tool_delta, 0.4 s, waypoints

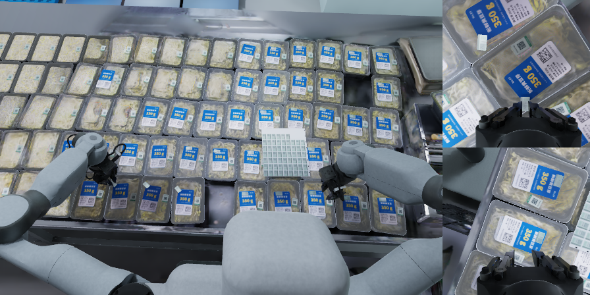R 370 1191 442, 0 100 0, -33 0 94, 32. L -411 1256 514, 0 100 0, -60 1 -80, 12. Camera 1319, 0 88 47, 100 0 0

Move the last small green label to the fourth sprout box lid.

R500500500500500500501 L500500501499499499513
